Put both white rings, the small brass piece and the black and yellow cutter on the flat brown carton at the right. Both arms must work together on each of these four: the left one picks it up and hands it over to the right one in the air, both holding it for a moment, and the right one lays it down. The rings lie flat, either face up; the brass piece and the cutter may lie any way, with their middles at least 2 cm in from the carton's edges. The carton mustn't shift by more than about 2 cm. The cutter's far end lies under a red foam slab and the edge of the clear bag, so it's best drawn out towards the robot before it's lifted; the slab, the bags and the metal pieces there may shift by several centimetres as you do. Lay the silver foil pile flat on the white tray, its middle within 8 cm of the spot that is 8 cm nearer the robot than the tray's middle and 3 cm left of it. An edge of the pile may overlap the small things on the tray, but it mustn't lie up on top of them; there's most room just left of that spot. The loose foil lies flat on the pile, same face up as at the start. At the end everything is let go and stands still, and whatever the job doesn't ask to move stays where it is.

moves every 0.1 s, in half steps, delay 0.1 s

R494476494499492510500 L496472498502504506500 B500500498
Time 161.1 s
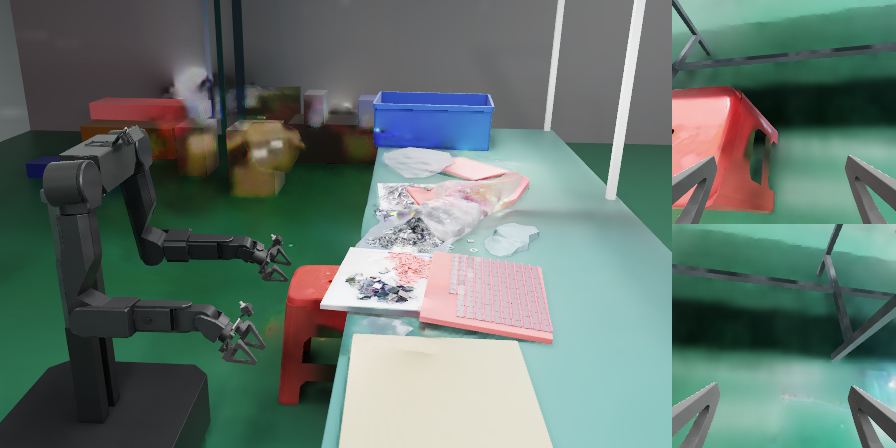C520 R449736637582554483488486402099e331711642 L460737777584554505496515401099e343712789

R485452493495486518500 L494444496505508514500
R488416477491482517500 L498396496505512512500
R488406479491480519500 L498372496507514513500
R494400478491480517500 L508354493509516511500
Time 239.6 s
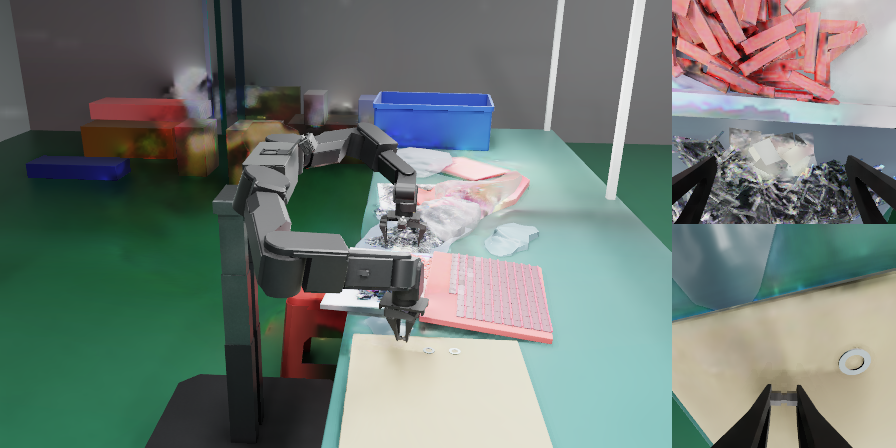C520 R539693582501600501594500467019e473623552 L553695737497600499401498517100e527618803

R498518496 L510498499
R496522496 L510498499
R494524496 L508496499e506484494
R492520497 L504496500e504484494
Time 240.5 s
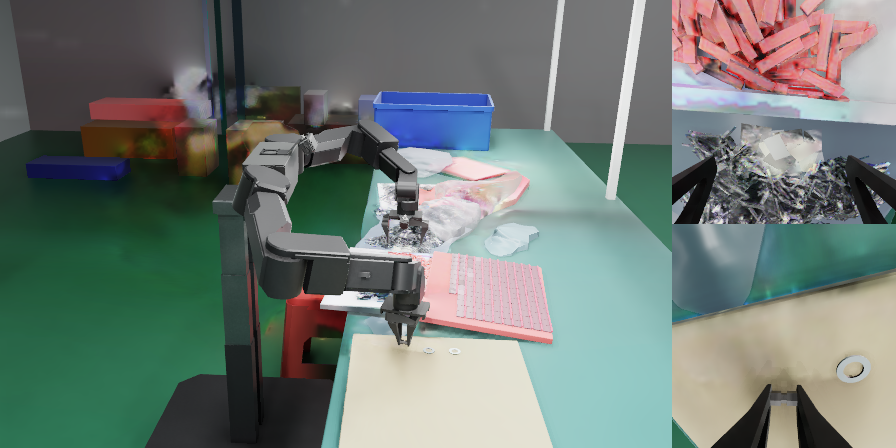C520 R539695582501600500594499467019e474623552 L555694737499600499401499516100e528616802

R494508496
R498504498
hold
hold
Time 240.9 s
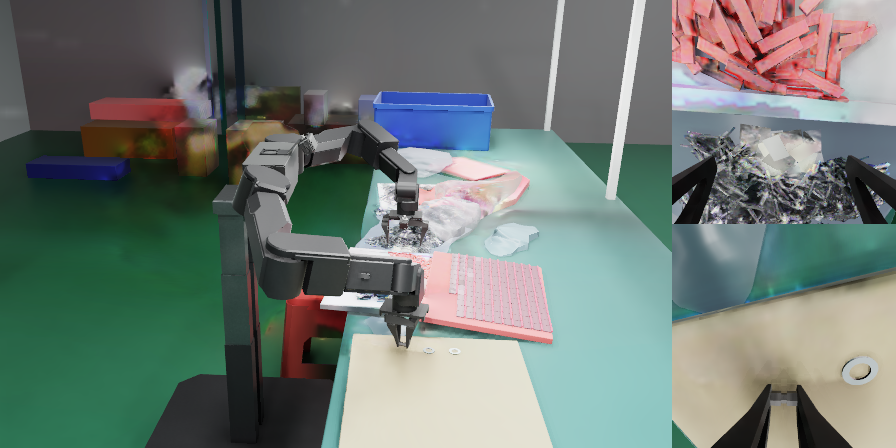C520 R539696581500600500594500467019e474624552 L555694737499600499401499516100e528616802

hold
R498500500500500500518 L500512500500504500500
R500500500500500500518 L502522500
R498500500500500500514 L500528500500502502500
L494530502
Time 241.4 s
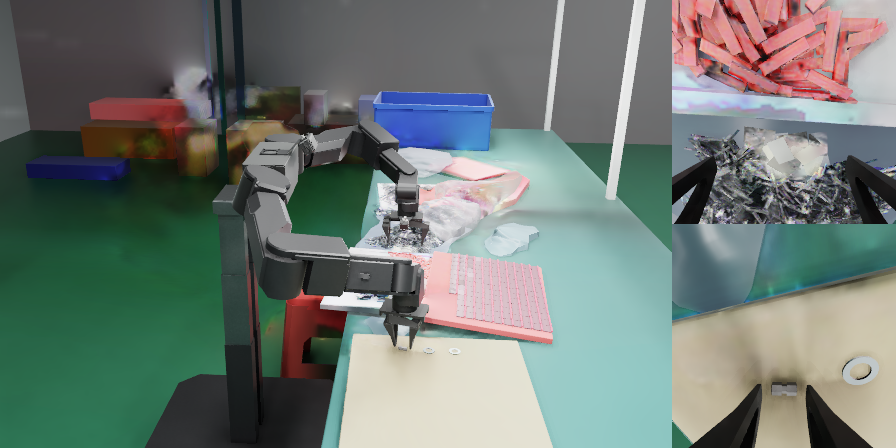C520 R538696581500600500594500467034e474624552 L556696737500600499402501518100e528616802

L494520502
L496514500
L498516500
L496516500
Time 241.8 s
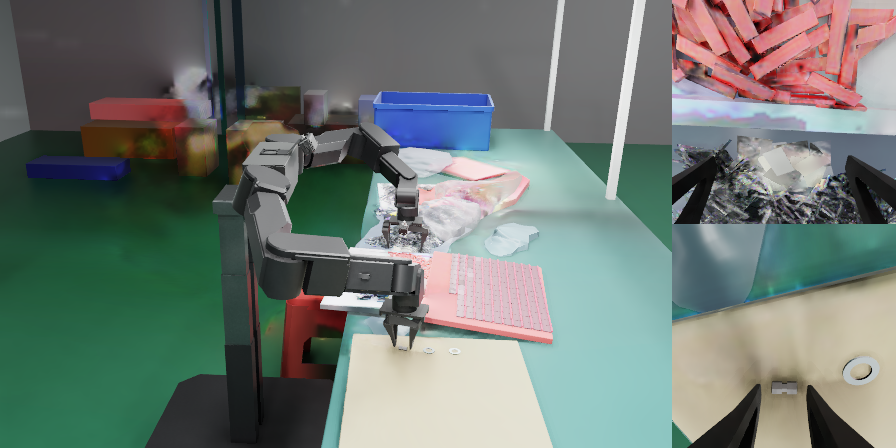C520 R538696581500600500594500467035e474624552 L556700737500600499402500519100e529618801

L494514500
L498512500
Re504488502 L496514500
Re504488502 L496514502
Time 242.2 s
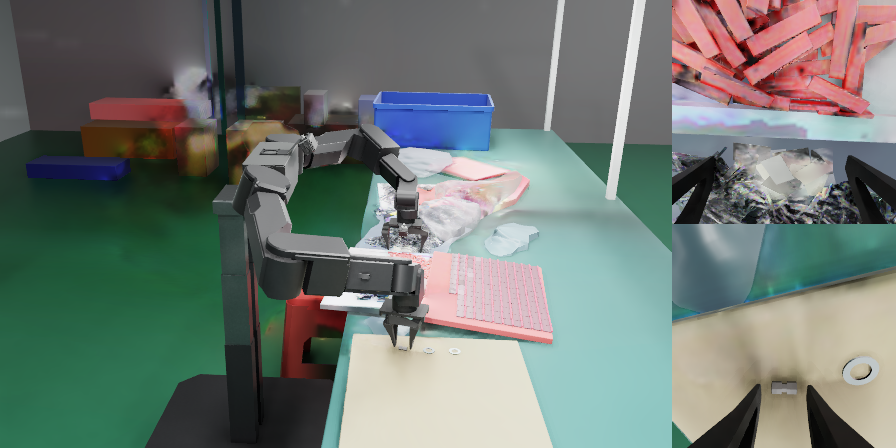C520 R538698582499600501594501466035e474623552 L555702737500600499402500519100e529619801

R506490498 L496510502
R506494500 L498506500
L498504500
L498504500
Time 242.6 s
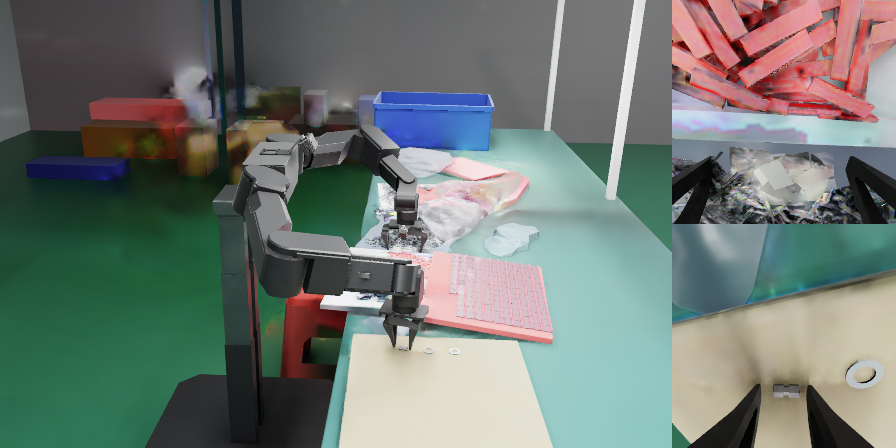C520 R538697582500600500594500467035e475623552 L555702737500600499402500519100e529620801

L498504500
L498504500
L498504500
L498504500
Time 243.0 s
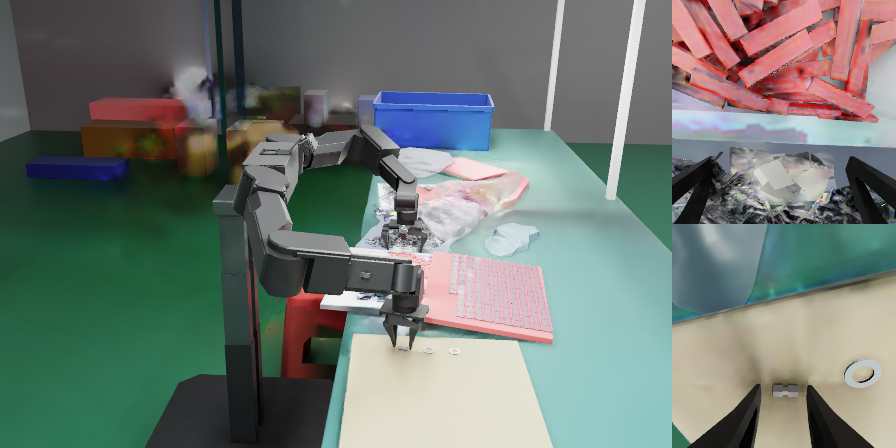C520 R538697582500600500594500467035e475622552 L555702737500600499402500519100e529620801

L498504500
L498504500
L498504500
L498504500
L498504500
R500480500 L498504500
R500460500
R500440502 L498504500500500500493
R498434498 L498504500500500500493
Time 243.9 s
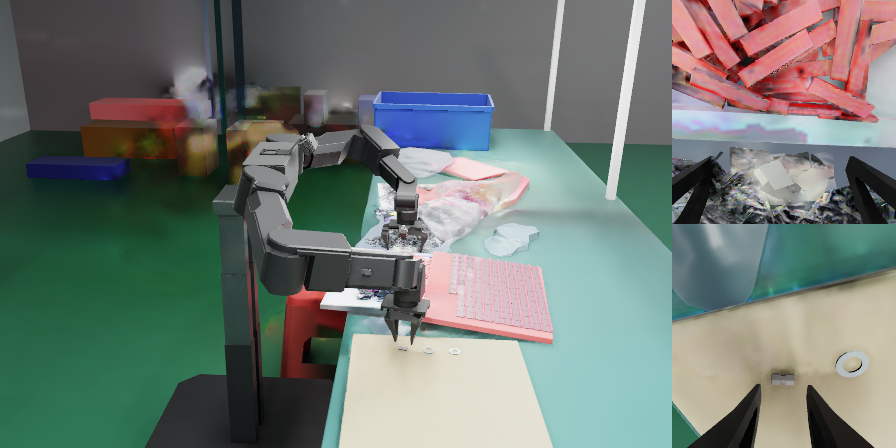C520 R539690582499600500594500467035e474621552 L555702737500600499402500519097e529620801

R496430496 L498504500500502500477
R498430498 L498504502500500500482
R498446500 L496498502502500502491
R498462500e492470501 L496498502502500500494
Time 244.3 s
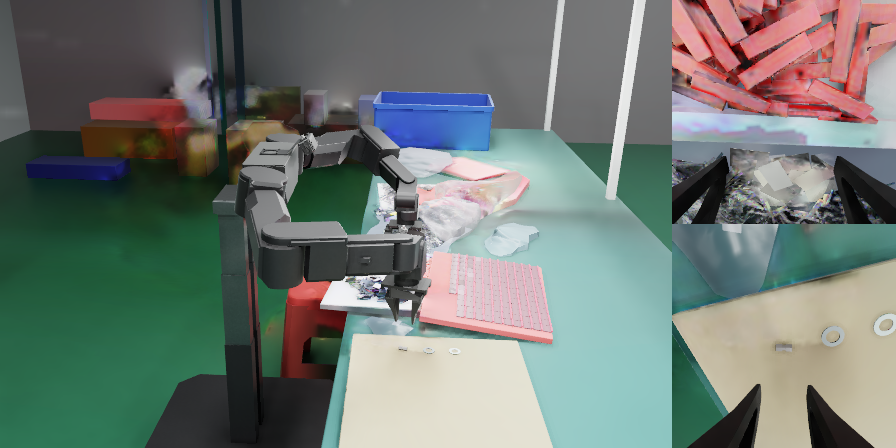C520 R539679582500600500594500467035e472617552 L555702737500600499402500519081e529620801

R494482500e496474500 L498498502500500500494
R494490496 L498498502500500500494
R490504499 L496474502500500500504
R490506499 L496452502
